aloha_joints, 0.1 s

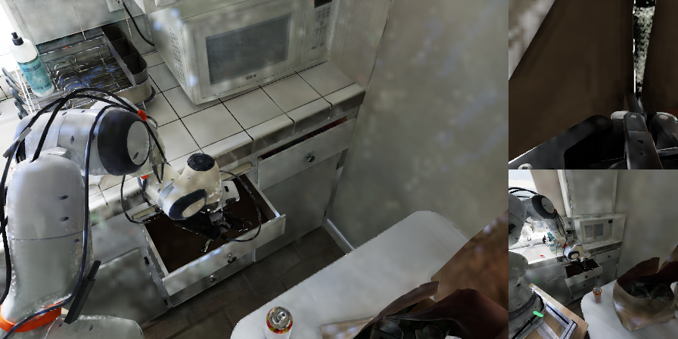R joints 24 45 -14 -126 39 166 -22, 502 32 -213, 0 -1 -100, 5 100 -1, 5. Camera -29 -332 880, 58 24 -78, 39 -92 0
[0.413, 0.778, -0.241, -2.197, 0.677, 2.906, -0.382, 0.05]

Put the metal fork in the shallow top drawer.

[0.414, 0.782, -0.240, -2.193, 0.678, 2.908, -0.384, 0.00]
